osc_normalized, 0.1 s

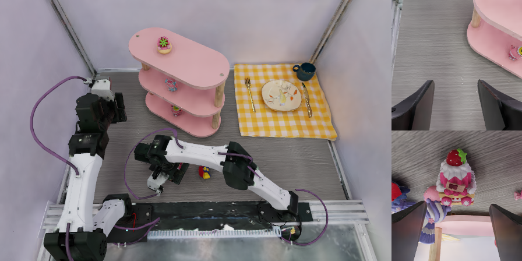R 198 108 61, 16 -9 -98, 47 88 0, 78. L 318 316 279, 92 2 -38, 1 -100 -3, 55. Camera -174 26 955, 50 0 -87, -1 -100 -1

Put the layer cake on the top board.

[0.001, 0.005, -0.028, -0.005, 0.001, 0.006, -0.78, 0.000, 0.000, 0.000, 0.000, 0.000, 0.000, -0.27]
